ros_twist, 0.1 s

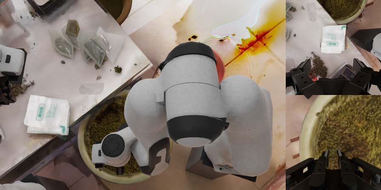R 67 15 403, 0 -1 -100, 97 -24 0, 17. L 313 256 763, -1 -2 -100, -95 30 1, 85. Camera -106 -25 1648, 31 -9 -95, -27 -96 0

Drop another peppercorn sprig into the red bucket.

right_twist: {linear: {x: 0.139, y: -0.179, z: 0.076}, angular: {x: 0.00, y: 0.00, z: 0.00}}
right_gripper: {position: 0.017}
left_twist: {linear: {x: 0.000, y: 0.000, z: 0.000}, angular: {x: 0.00, y: 0.00, z: 0.00}}
left_gripper: {position: 0.085}
